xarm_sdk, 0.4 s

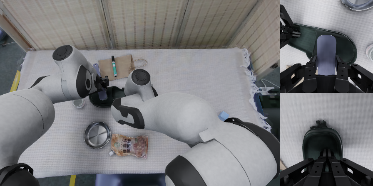R 551 25 37, 9 18 -98, -99 6 -8, 1. L 573 160 124, 1 -17 -99, -26 95 -16, 35. Camera 247 -24 910, 36 -1 -93, -2 -100 0
right.set_servo_cartesian([551.1, 24.6, 36.8, -175.1, 10.8, -92.8])
right.set_gripper_position(15)
left.set_servo_cartesian([573.4, 159.8, 123.5, -170.6, -1.8, -165.2])
left.set_gripper_position(355)

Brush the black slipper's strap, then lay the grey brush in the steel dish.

right.set_servo_cartesian([558.1, 25.5, 20.9, -174.7, 10.9, -91.9])
right.set_gripper_position(0)
left.set_servo_cartesian([581.6, 171.8, 96.9, -170.2, -1.5, -165.4])
left.set_gripper_position(3)
